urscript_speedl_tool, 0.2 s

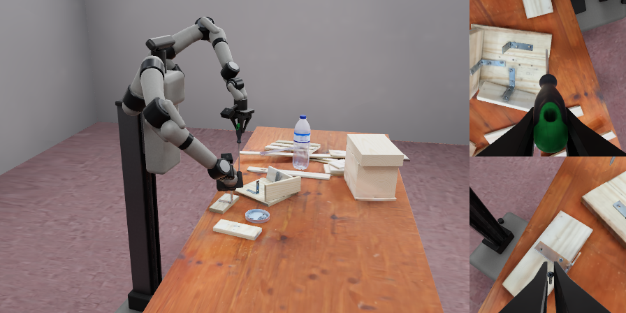R -35 746 1692, -17 64 75, 98 1 21, 5. L 24 564 1874, 0 100 0, -79 0 62, 24. Camera 847, 0 34 94, 100 0 0

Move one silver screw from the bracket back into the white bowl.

speedl(in_tool([-0.029, 0.031, -0.033, 0.46, -0.34, -0.40]), a=5) # right
rq_move(255) # right
speedl(in_tool([0.000, 0.000, 0.000, 0.00, 0.00, 0.00]), a=5) # left
rq_move(217) # left
